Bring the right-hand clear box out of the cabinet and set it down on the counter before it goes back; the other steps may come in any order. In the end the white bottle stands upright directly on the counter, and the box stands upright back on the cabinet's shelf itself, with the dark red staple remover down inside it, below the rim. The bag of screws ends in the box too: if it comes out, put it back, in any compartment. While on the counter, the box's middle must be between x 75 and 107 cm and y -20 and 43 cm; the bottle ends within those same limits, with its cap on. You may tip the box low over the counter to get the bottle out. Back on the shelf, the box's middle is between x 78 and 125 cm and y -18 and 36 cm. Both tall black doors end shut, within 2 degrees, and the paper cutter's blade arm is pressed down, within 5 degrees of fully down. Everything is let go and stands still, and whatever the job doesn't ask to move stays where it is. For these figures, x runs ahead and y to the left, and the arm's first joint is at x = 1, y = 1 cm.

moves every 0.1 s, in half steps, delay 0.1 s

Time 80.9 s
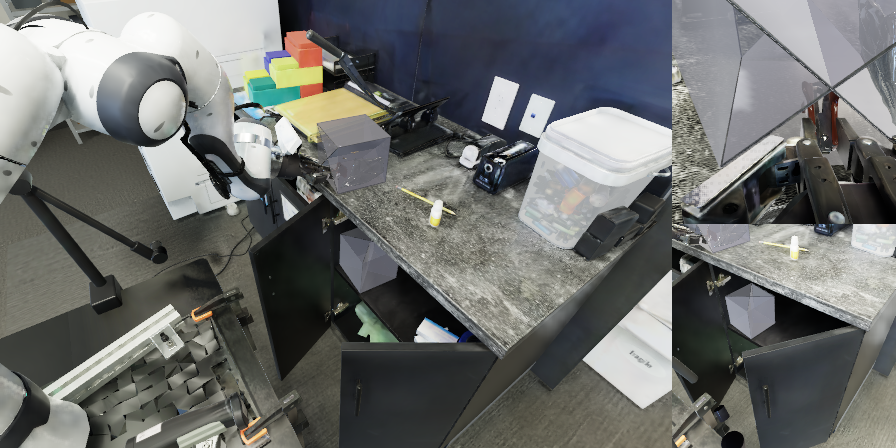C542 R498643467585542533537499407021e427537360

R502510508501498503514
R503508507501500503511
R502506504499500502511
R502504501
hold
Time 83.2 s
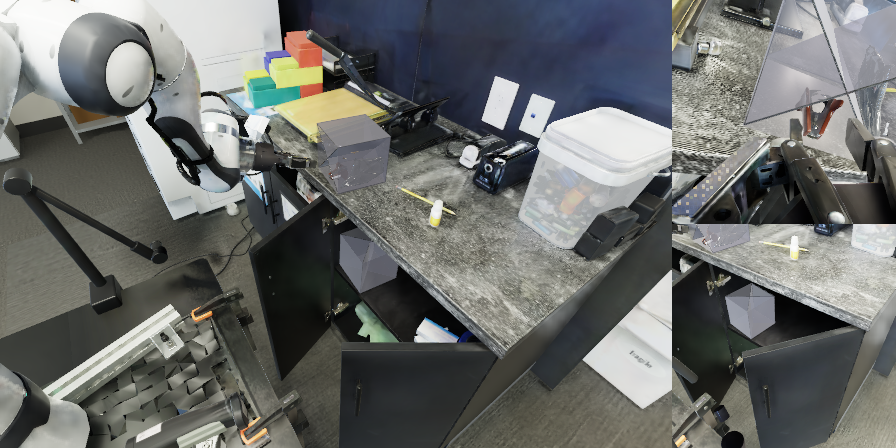C542 R484630466590530533544451425037e417528360

R511408471395492427495
R510406476392496428500
R510404480391502429500
R510404485390506431500
R506428487425508451500
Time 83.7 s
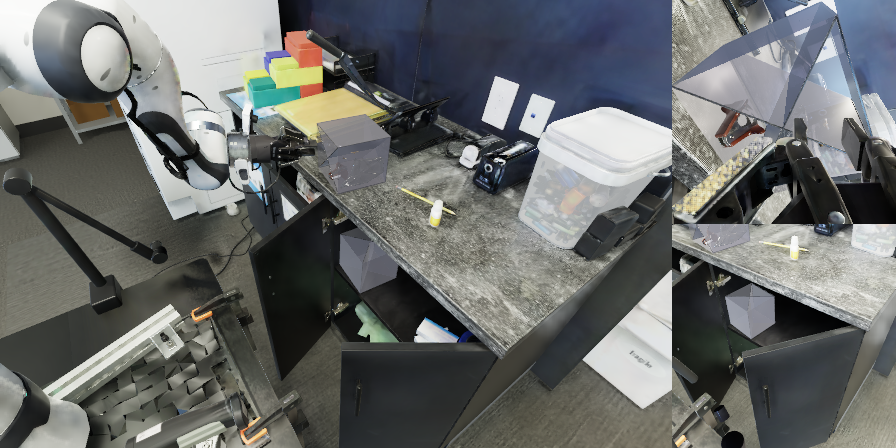C542 R486616465596508527513402482032e410528363

R503454488457508471500
R503472488482508484500
R504480486492508490500
R503482488498508492500
R500484488500508493500
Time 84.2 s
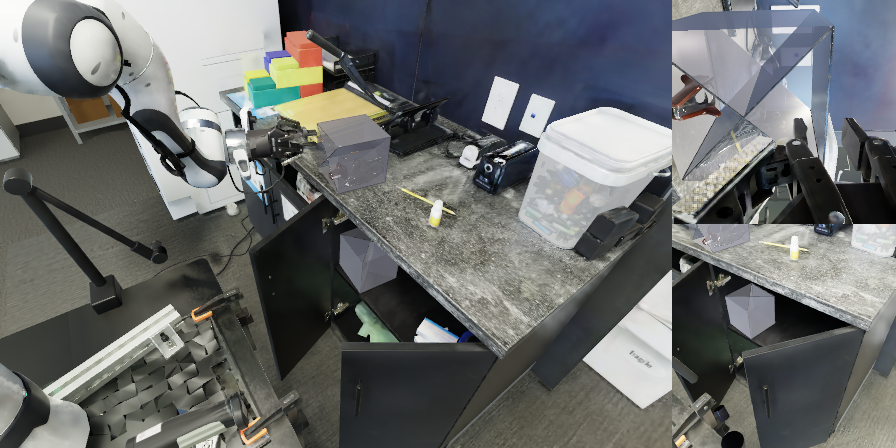C542 R487612464597503525503400500032e407528364

R498486492500506493500
R496492495
R498496499
hold
hold
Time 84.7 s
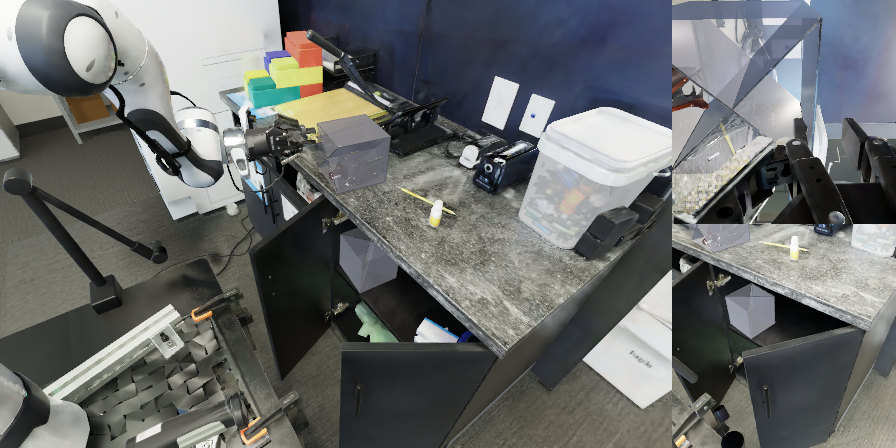C542 R486611464597499522499400500032e405528364

hold
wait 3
R521502508
R544502516
R561502524
R567506528
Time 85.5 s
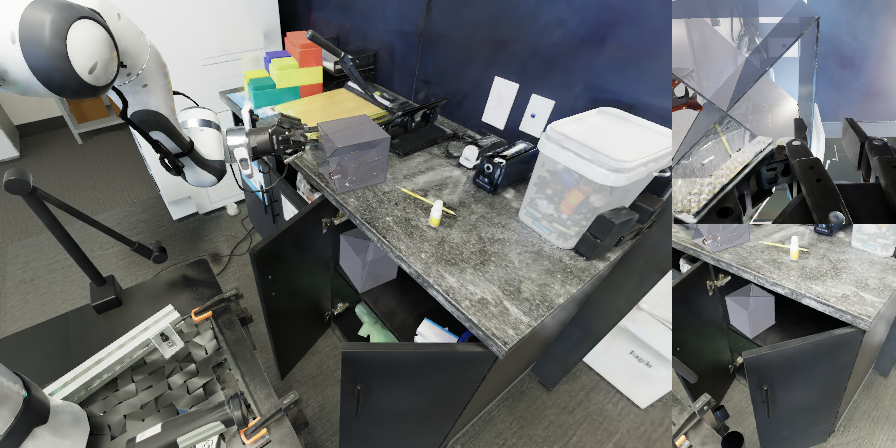C542 R490609464598498521498400500032e406530365

R561510531
R554510531500494504500
R545510533500494504500
R541508533498492503500
R529506530499492502500
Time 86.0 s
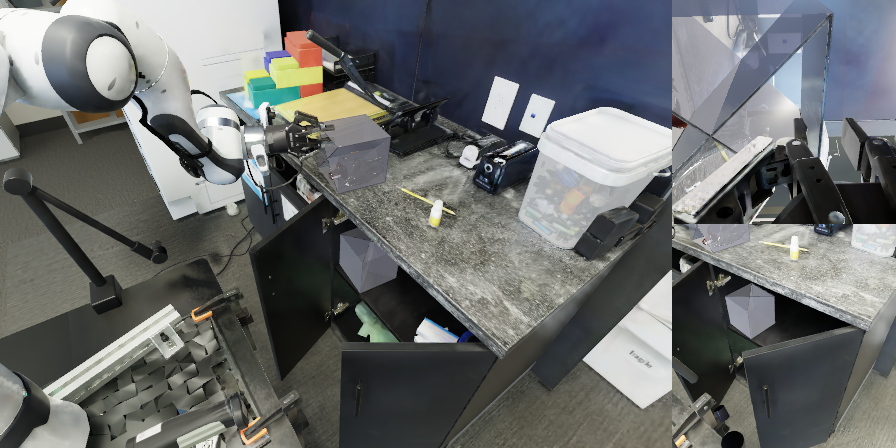C542 R500610467598499519499400500032e410534366

R518506523499492502500
R509506520499492502500
R506506518499492502500
R504506517499492502468
R504506517499492502468
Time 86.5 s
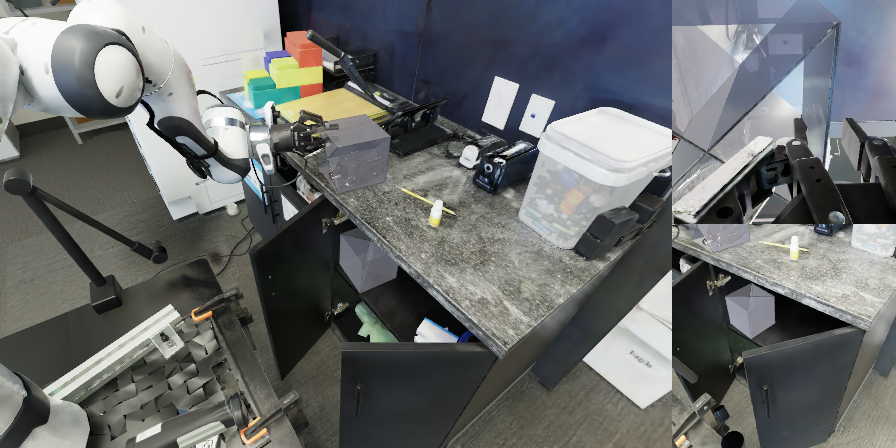C542 R501610468598499519499400499030e411536366

R504504512499492502470
R506502506499496502480
R503502502499498502490
hold
hold
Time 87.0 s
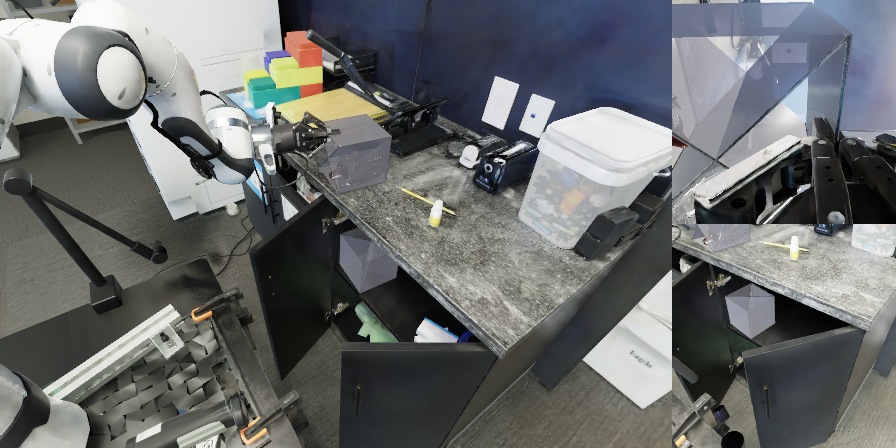C542 R502611469598500522500400500003e412536366

hold
hold
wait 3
R497484489496502510496
R496472476492502521497
R495462464487504532497
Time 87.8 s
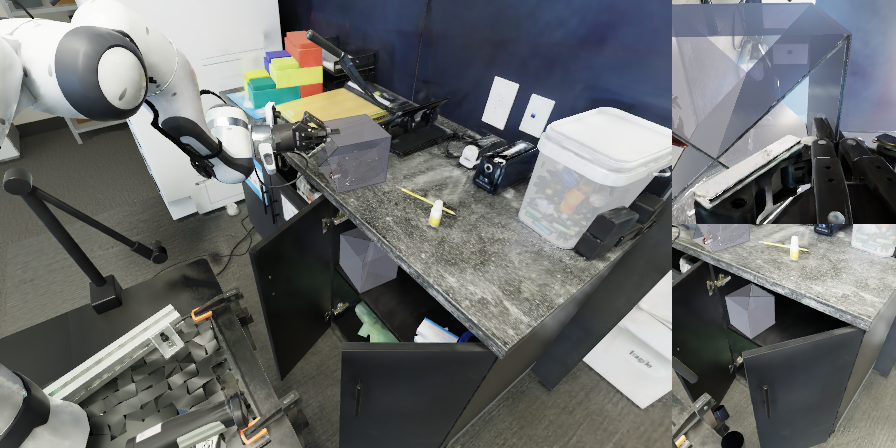C542 R502611470597502523502400501003e412534364

R492454448486506538497
R486452435486510541497
R483452426487512539497
R480458419488516538497
R479464416490520534497
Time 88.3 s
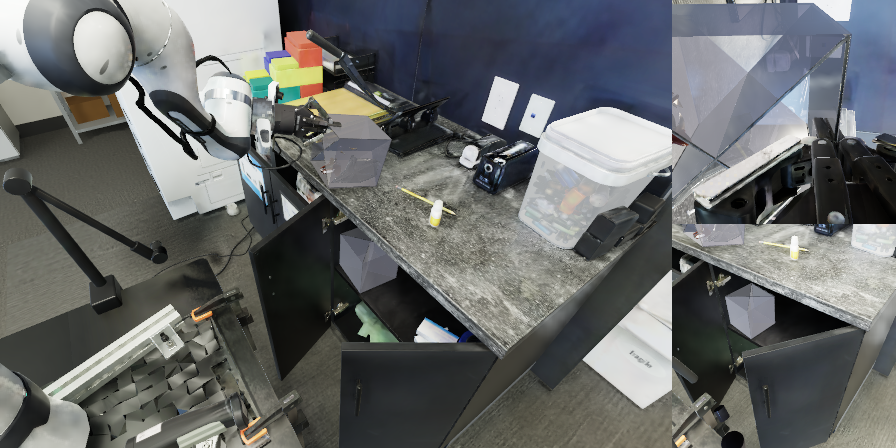C542 R502604465595526518525404508003e415522358

R479474413493524533497
R480480412494528532497
R480482412496530533497
R481480410495532530497
R482478408495536527497
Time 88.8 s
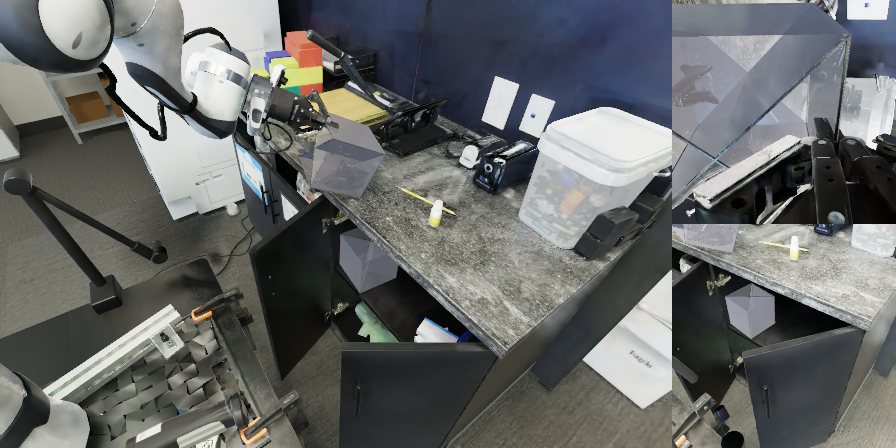C542 R501601455589546504546411505003e416514352

R479478405493538526497
R478478406493538526497
R476478410493538526497
R478478411495538527497
R478478411496540528497
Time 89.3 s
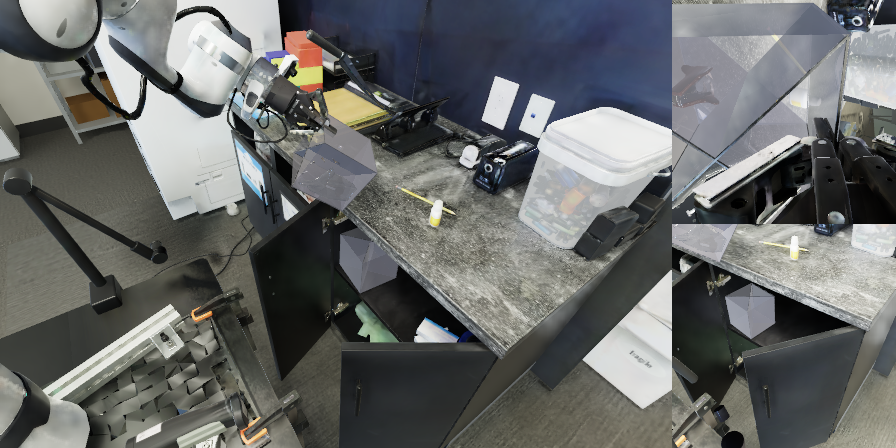C542 R499599443579560486560420496003e417510347

R478484411505548534497
R477488408514556537497e522478464
R475494404524568541497e529476457
R473500400532578543497
R469504398533588545497
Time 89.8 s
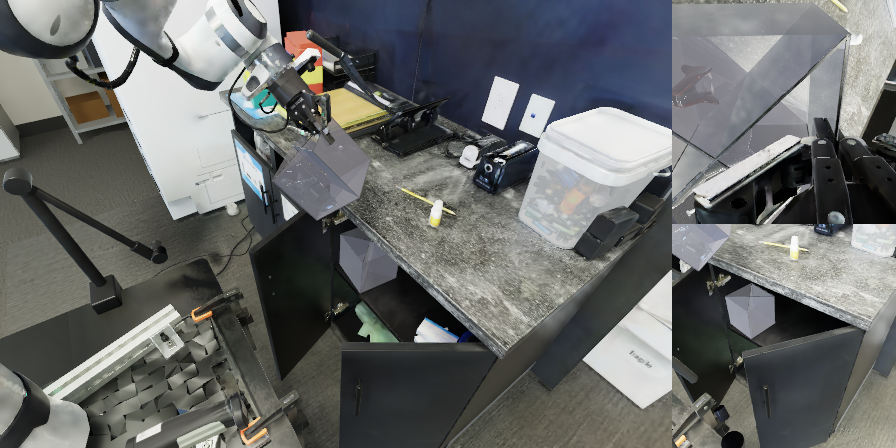C542 R497599429555578471571438466003e421507342

R465506398532594543497
R458506401526598542497
R454506403518600542497
R450510410520604536497
R450512414522608528497
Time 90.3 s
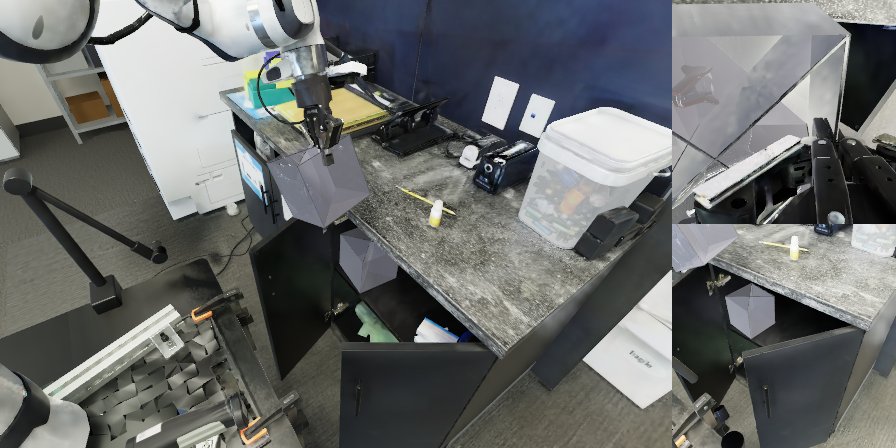C542 R495602412514594468549465420003e427504333

R448518418528612515497
R445522414535618505497
R442524412538622500497
R438524402538626500497
R439532398534630502497
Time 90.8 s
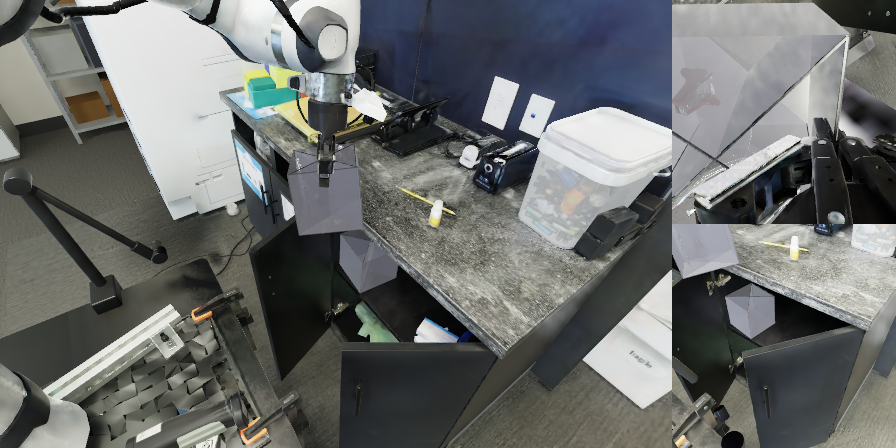C542 R492609401492599490485489402003e427498323

R442540400530630505497
R450560407520630506497
R458576417513630506497
R465554443507596504497
R471528463505560503497
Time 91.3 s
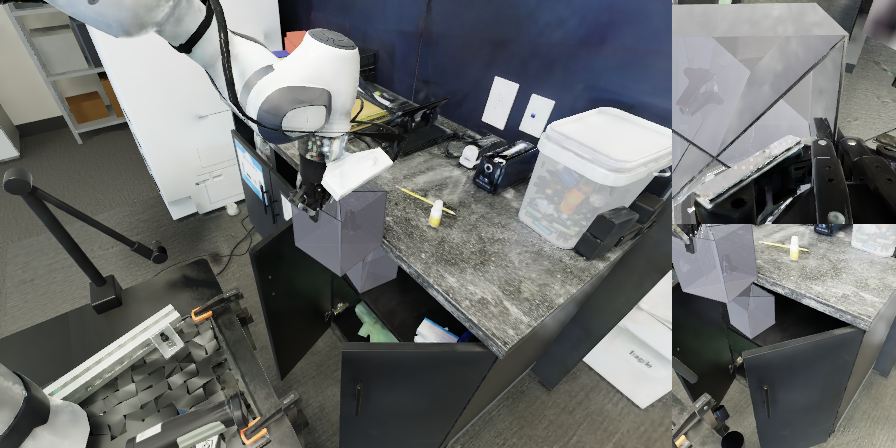C542 R487622387491599510423499436003e420491315

R478498482503532502497
R484482492504522500497
R487478494504516500497
R485478493503514502497
R486484492502510501497
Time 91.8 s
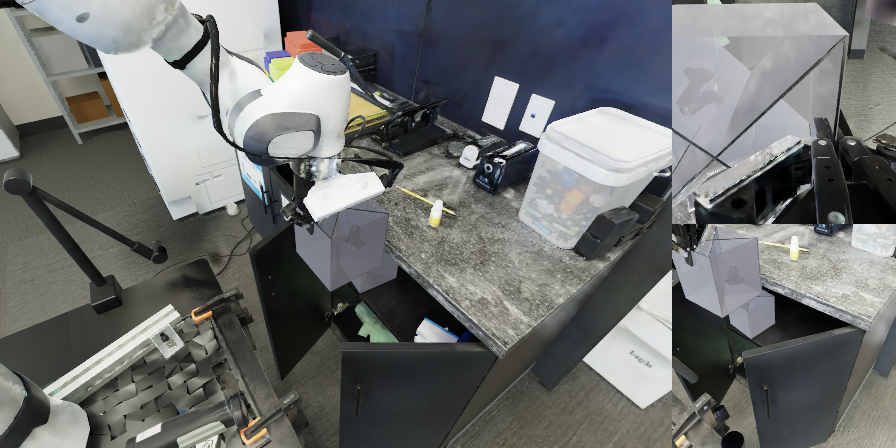C542 R486623386491599513416500446003e419490314

R488490493500506500497
R492496495
R496502500
R501504503
R505504503
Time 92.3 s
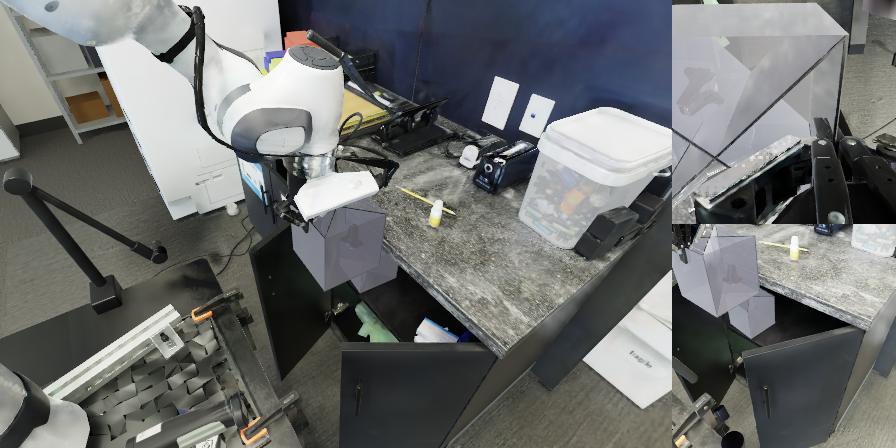C542 R484622385492599513414500448003e417489313

R505504503
R505504503
R504504505
R504504505
R504504505
R504504505
R504504505
R505560503
R505614503
R503664499
R499694494
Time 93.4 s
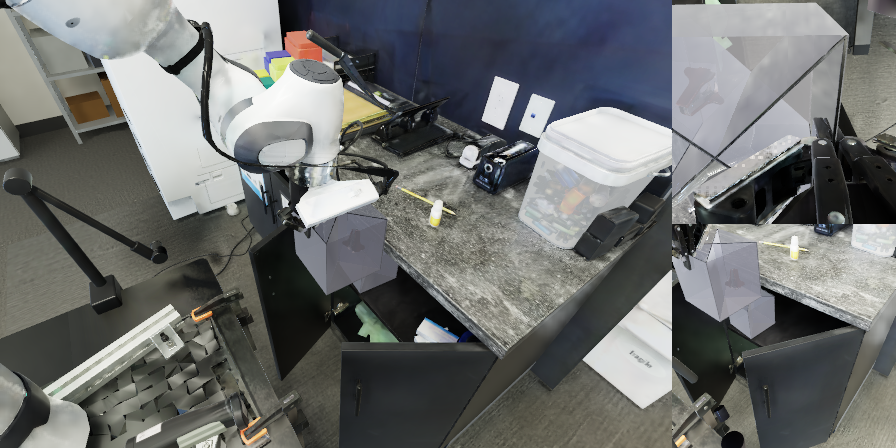C542 R485632385493599514414501449003e423494316

R499702494
R500698496
R508690503
R514684508
R527672517e594640542
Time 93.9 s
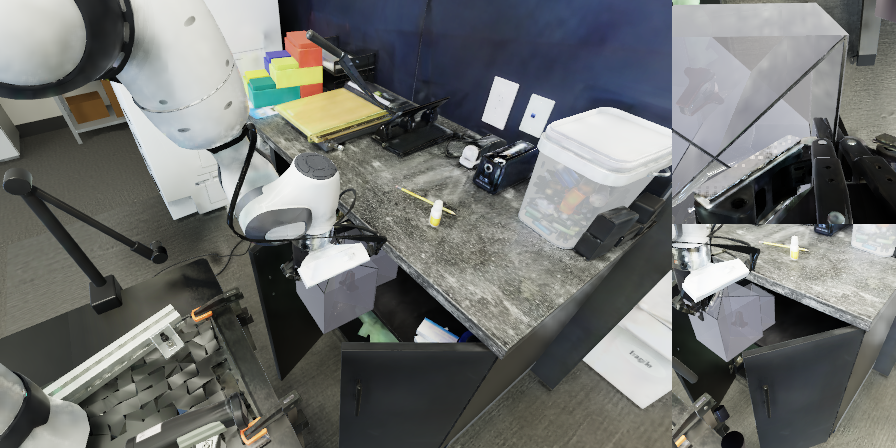C542 R483668383492599513414499449003e441512327

R539662524504496498497e584644536
R559640537506496494497
R577620546507498493496
R592604553506496490496
R600594558506496490496
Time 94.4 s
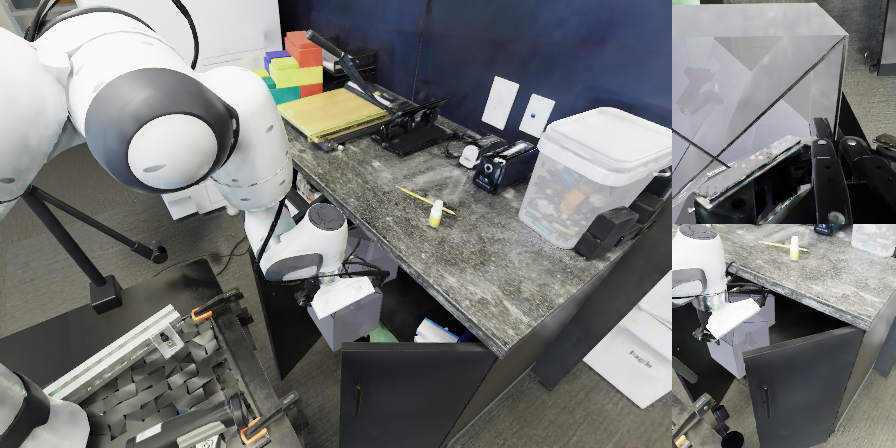C542 R491694387495599515413503450003e452535334

R601586561508494486497
R598582562510494485496
R594572561514494478496
R593564558515496472496
R587554557517496468496
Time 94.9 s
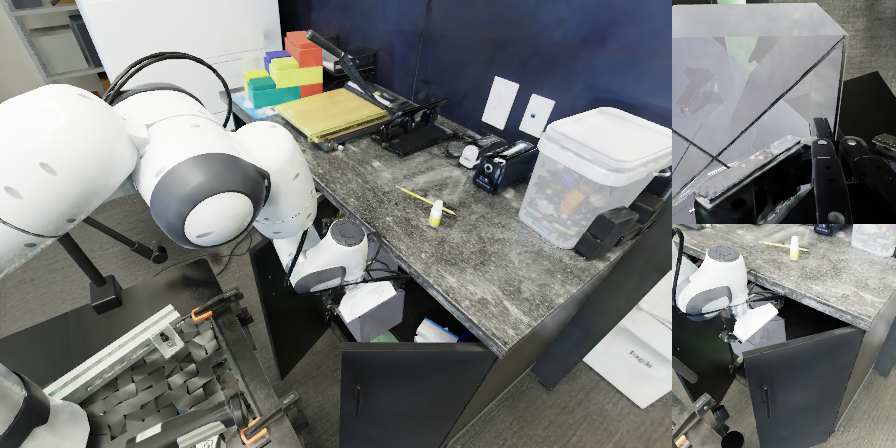C542 R509706397506597522415516450004e456553336

R581546555517496468496e508604495
R573540553519496469496
R568536550520498472496
R563534542519500474496
R560532540519500477496
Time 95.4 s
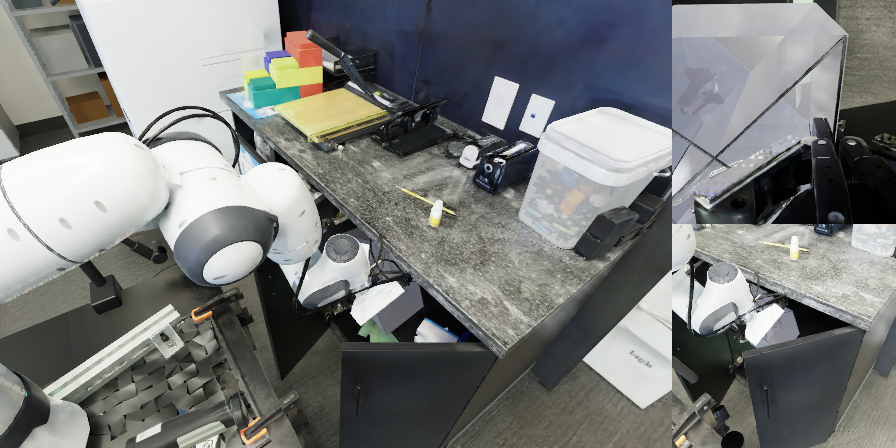C542 R522712405524592531421537451004e457568337

R543524529515500483496
R528516522511500490496
R518508513508500495533
R513502510507498497533
R509500508504498498532
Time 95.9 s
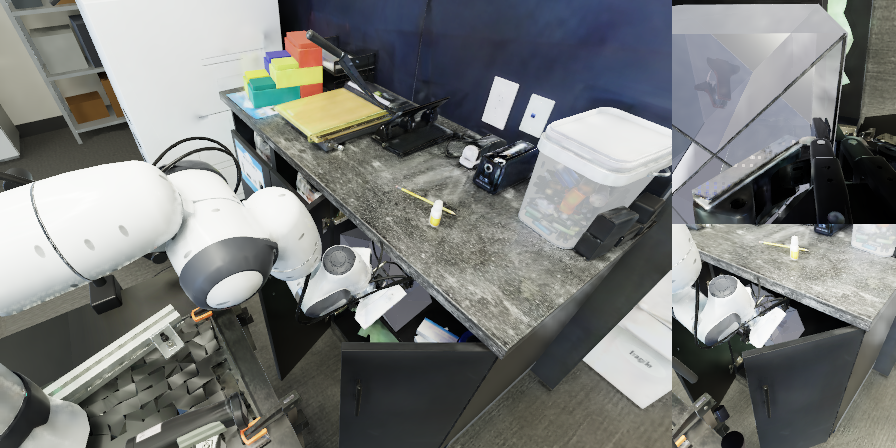C542 R528714409531588535424546454015e456577337

R497510501502498501523
R490518494501498503513
R491518492
R496510495
hold
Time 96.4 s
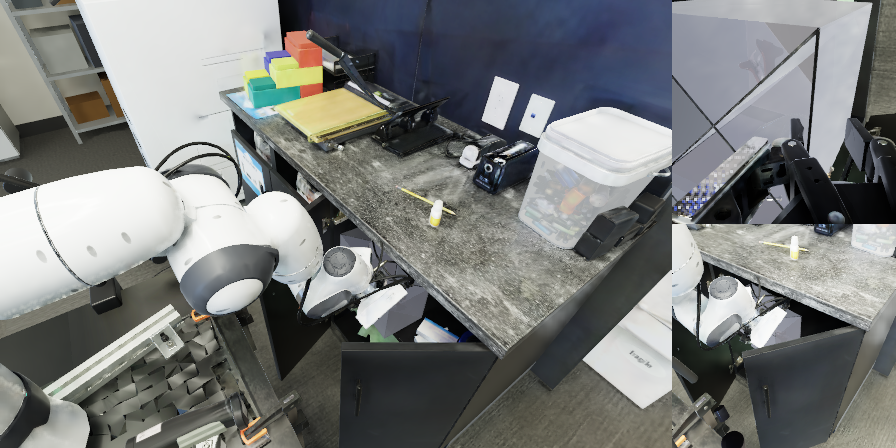C542 R527716409531588537424546454037e456578336

R501496503
R499496502
R499498502
hold
hold
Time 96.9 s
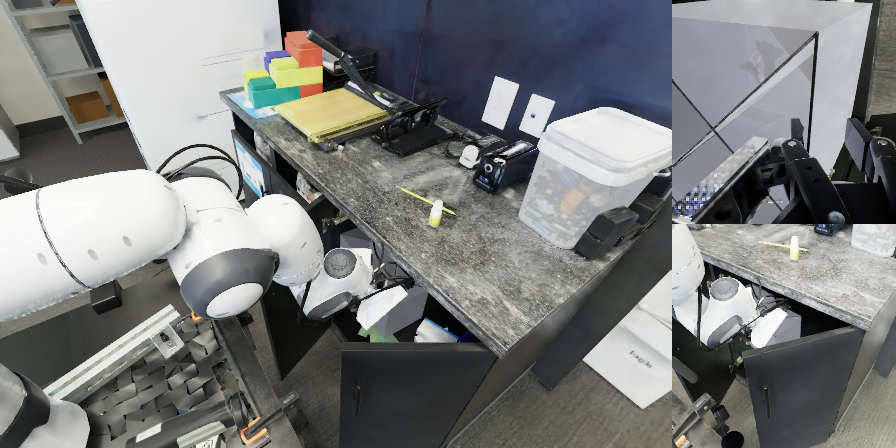C542 R528715409531588537424546454037e456579335

R510492504500500496500
R520488506504500490500
R530484509506502487500
R534484510507502485500
R536486511506502483500
R539488513507502481500
R541488514508502479500
